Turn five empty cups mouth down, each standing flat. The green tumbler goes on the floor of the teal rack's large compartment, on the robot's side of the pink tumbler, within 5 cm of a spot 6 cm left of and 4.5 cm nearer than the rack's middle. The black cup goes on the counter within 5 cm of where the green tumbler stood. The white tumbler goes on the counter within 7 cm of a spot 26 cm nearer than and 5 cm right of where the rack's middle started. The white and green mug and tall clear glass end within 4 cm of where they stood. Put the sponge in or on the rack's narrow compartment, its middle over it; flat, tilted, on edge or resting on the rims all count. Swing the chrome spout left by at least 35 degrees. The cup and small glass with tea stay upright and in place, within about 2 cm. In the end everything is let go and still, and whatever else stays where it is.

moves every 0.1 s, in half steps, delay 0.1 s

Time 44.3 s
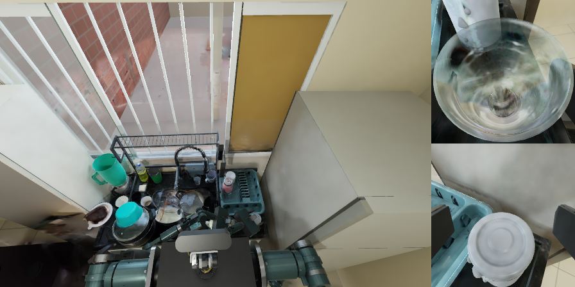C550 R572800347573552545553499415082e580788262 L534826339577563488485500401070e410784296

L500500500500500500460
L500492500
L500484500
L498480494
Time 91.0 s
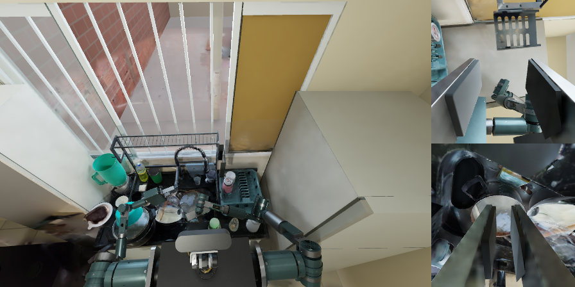C550 R471809353488596526411501455010e563757334 L438759375592485536489401488035e380789266

R500500500500500500504
hold
R500500500500500500504
hold
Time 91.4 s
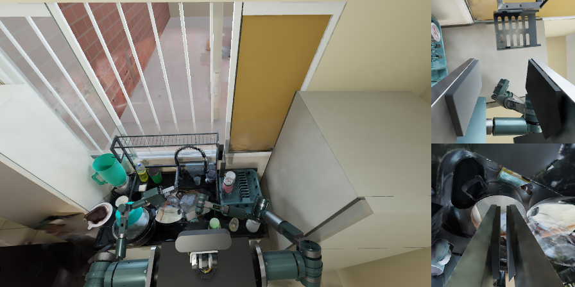C550 R471809353488596526411501455003e563757334 L438759375592485536489401488035e380789266

R500500500500500500504
hold
hold
hold
R500500500500500500540 L500500500500500500540
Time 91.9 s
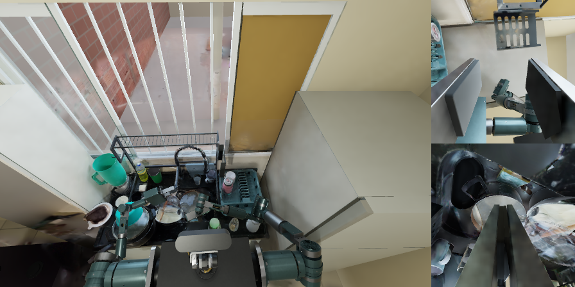C550 R471809353488596526411501455000e563757334 L438759375592485536489401488035e380789266

R500500500500500500540 L500500500500500500540
R500500500500500500540 L500500500500500500522
R500500500500500500540 L500500500500500500505
R500500500500500500524
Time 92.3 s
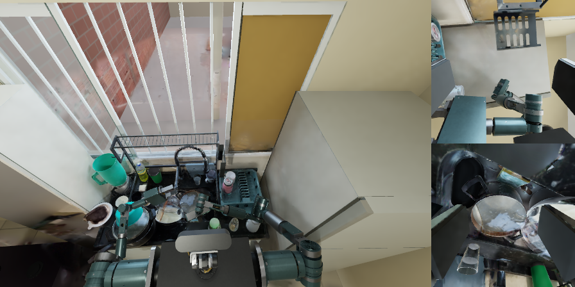C550 R471809353488596526411501455066e563757334 L438759375592485536489401488078e380789266

R500500500500500500505
hold
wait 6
R510492509502508502500e504506496
R536476530502532504500e515520489
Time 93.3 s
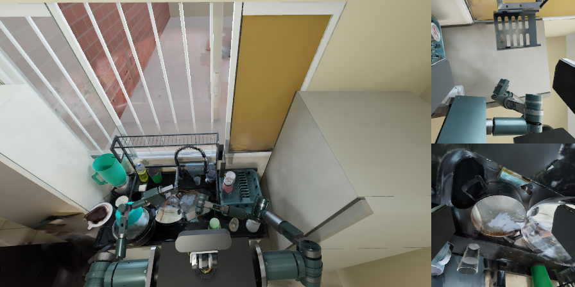C550 R471808353488596526410500456080e563758333 L438759375592485536489401488079e380789266

R579458559502562508500e527536478
R627448582503588510500e540550468
R679452587506608508500e547556459
R718460573506622506500e551556455
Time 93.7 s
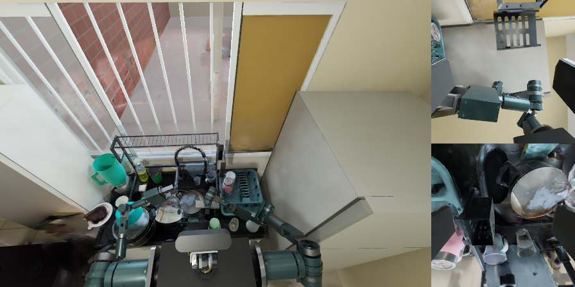C550 R494798367499594533401496509080e569766328 L438759375592485536489401488079e380789266

R736470546506626504500e553550453
R724480511508616502500e549544457
R679488489506592500500e540532464
R607496484502554498500e523518479
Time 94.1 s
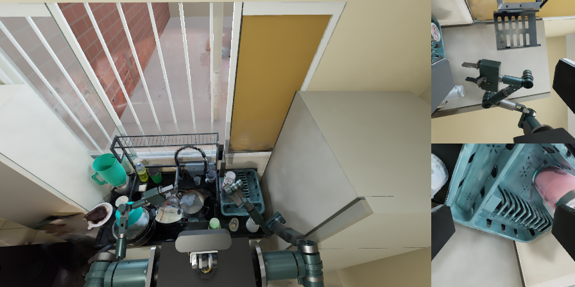C550 R542792375526593527446491584080e579775319 L438759375592485536489401488079e380789266

R539500492502520498500e508506492
R504500498
hold
hold
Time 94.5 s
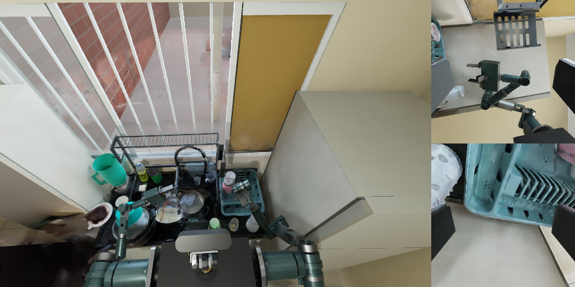C550 R551791373531592523461490591080e582777317 L438759375592485536489401488079e380789267

hold
L518510499498506504500e501500512
L564540496489524509500e507498545
L617572487477544521500e515494585
L646598469470560536500e523484616
L645612449469568550500e530470634
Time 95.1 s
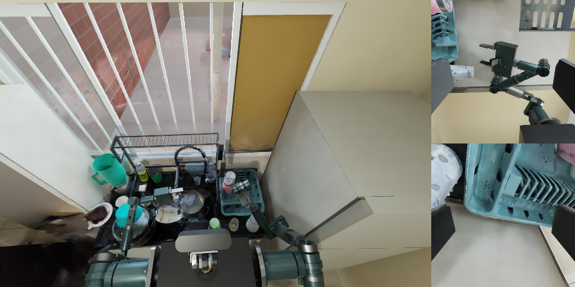C550 R551791373531592523461490591080e582777317 L455772372599502513501400503079e382787279

L616618439470566564500e534456638
L570614440475560575500e532446630
L521598455483550575500e531442614
L489570475490536564500e527448586
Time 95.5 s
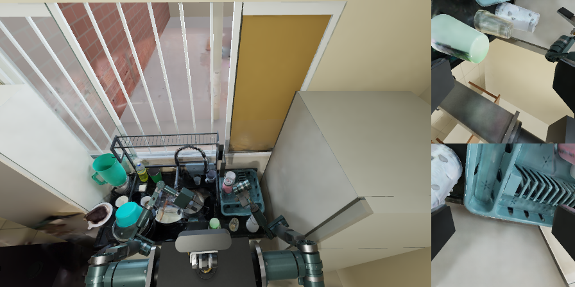C550 R551791373531592523461490591080e582777317 L475799359580547463555417512079e389779305

L485536491496520540500e515466549
L494510500499506514500e505488518
hold
hold
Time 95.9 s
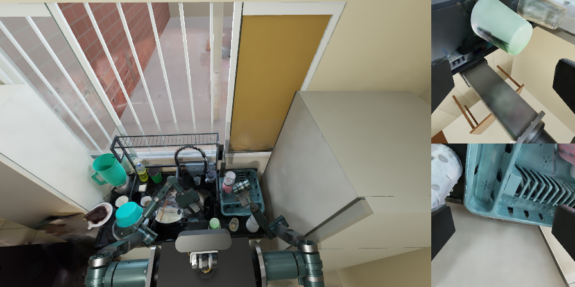C550 R551791373531592523461490591080e582777317 L473806357560563451575434506079e392772317

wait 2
L504522498499500510500e504496504
L508576494496500534500e519486519
L498632492496498564500e536472536
L472656500505498582500e548462543
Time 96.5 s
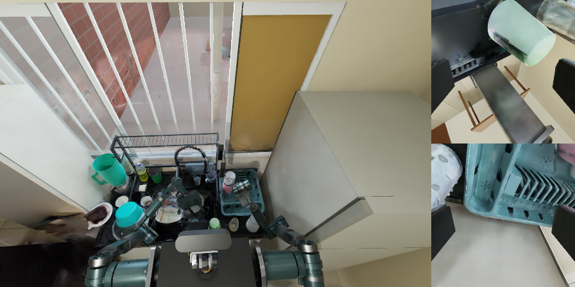C550 R551791373531592523461490591080e582777317 L473818356547573450586450508079e395770319

L441646518515500583500e552458543
L426608534522500571500e544462535
L444558531519500545500e527476520
L479518515509502517500e510490507
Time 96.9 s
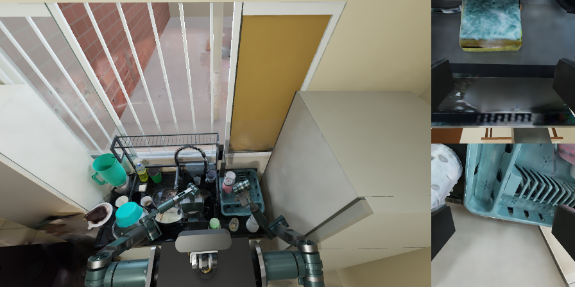C550 R551791373531592523461490591080e582777317 L461846360500592461600503507079e404763327

L496502502
hold
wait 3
L494518496508500504500e493512490
L489550481521502511500e478536469
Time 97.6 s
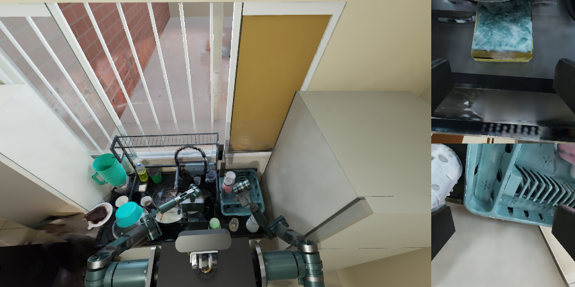C550 R551791373531592523461490591080e582777317 L460847362495593465599508507079e405762327

L494554472523502509500e476540465
L497528480510502505500e487520481
L498506492
hold
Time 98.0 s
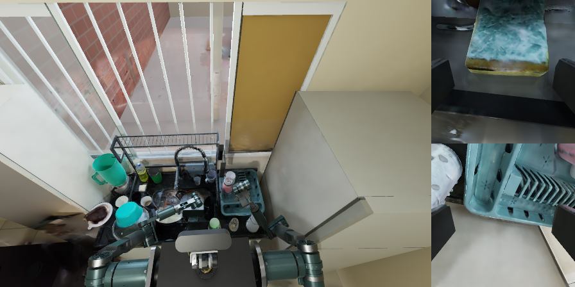C550 R551791373531592523461490591080e582777317 L458855358489596476599513507079e401768322

hold
hold
L500510500
L500520498
L500520498e517520477
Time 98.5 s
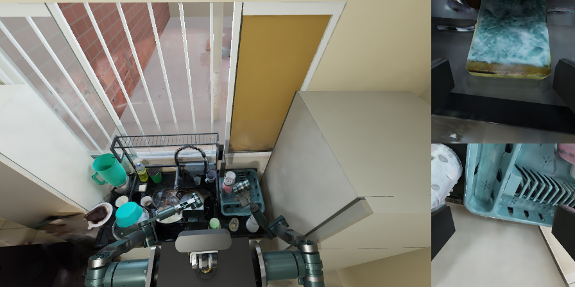C550 R551791373531592523461490591080e582777317 L458856358489596476599513507079e402768322

L502512498e522524471
L506512492
L502514496
L500514496
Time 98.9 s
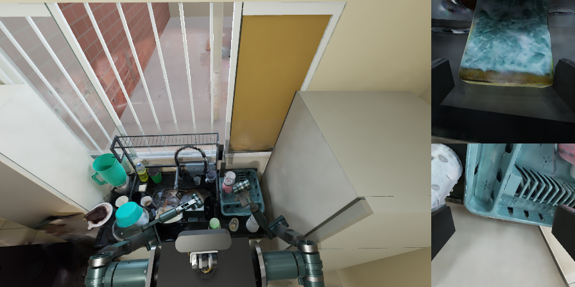C550 R551791373531592523461490591080e582777317 L458860358489596476599513507079e405771318

L500514496e515514479
L500508498e517514479
L506506494
L504508500
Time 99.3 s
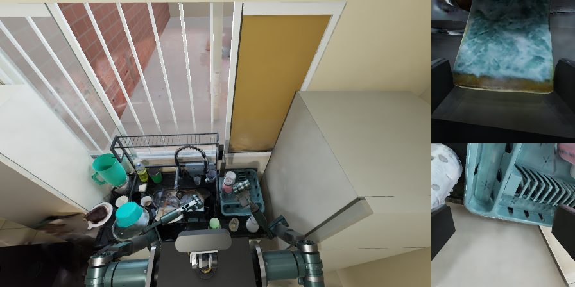C550 R551791373531592523461490591080e582777317 L459862358489596476599513507079e407772316

L502508500
L502508498
L504506500
L502506500
